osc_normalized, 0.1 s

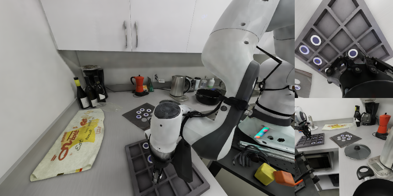R 368 451 21, 0 -1 -100, -25 97 -1, 48. Camera 299 654 498, 49 -74 -46, -83 -56 2

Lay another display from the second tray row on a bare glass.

[0.000, 0.000, 0.000, 0.000, 0.000, 0.000, -0.09]
